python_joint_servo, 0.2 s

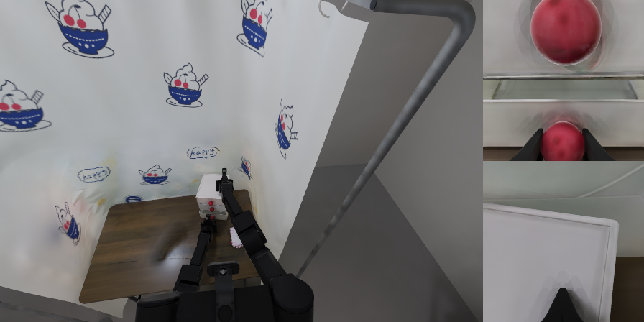R joints -55 -13 20 -38 -16 -20 43, 712 20 238, 75 15 -65, 8 -99 -13, 0. L joints 19 1 -13 57 3 0 -6, 576 107 46, 92 -18 -35, -19 -98 0, 28. Camera -95 -44 1276, 69 -5 -72, -8 -100 -1
right.servo_j([-0.965, -0.235, 0.357, -0.671, -0.284, -0.340, 0.749])
right.gripper.move(0.000)
left.servo_j([0.330, 0.013, -0.223, 0.991, 0.060, -0.004, -0.102])
left.gripper.move(0.028)

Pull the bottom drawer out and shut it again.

right.servo_j([-0.958, -0.239, 0.359, -0.662, -0.288, -0.334, 0.757])
left.servo_j([0.188, -0.018, -0.224, 1.177, 0.059, -0.003, -0.137])
left.gripper.move(0.020)
